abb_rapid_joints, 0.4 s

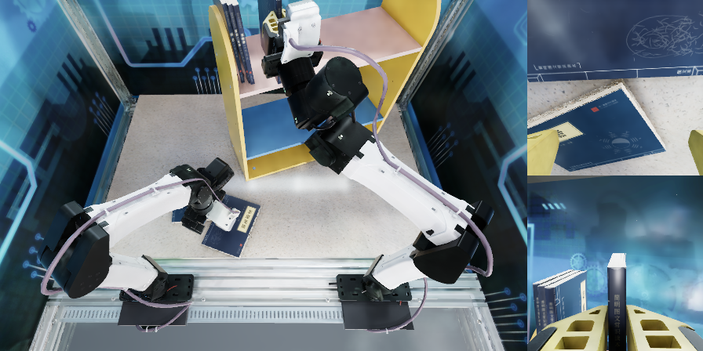R joints 49 88 95 19 28 -18, 354 -23 579, 88 29 38, 28 -96 8, 9. L joints -38 82 51 -56 -9 77, 205 178 81, 15 10 -98, -89 44 -9, 86. Camera -114 0 849, 50 0 -86, 0 -100 -1
T_ROB_R: MoveAbsJ [48.8,87.5,94.9,18.6,28.0,-18.1], vmax, fine, tool0;
T_ROB_R: g_MoveTo 9.2;
T_ROB_L: MoveAbsJ [-38.4,81.7,51.5,-55.8,-9.3,77.3], vmax, fine, tool0;
T_ROB_L: g_MoveTo 85.6;

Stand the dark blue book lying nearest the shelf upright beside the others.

T_ROB_R: MoveAbsJ [48.3,90.1,95.2,24.7,23.0,-19.1], vmax, fine, tool0;
T_ROB_R: g_MoveTo 0.0;
T_ROB_L: MoveAbsJ [-35.3,83.6,52.4,-52.5,-2.9,79.3], vmax, fine, tool0;
T_ROB_L: g_MoveTo 86.0;
